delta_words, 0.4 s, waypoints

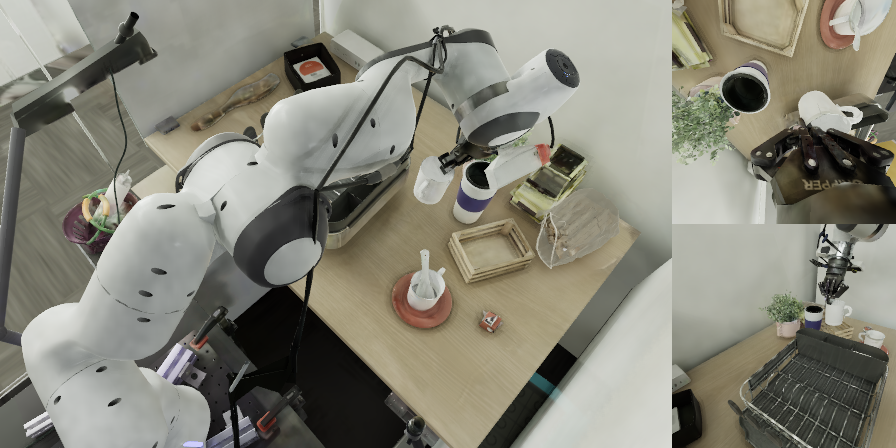R 239 741 603, -25 94 22, -84 -10 -53, 5. Camera 1168, 0 85 53, 100 0 0

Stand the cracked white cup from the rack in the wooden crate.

R right 100 down 38 near 67 tipaway 2 cw 30 tipright 2 close 5
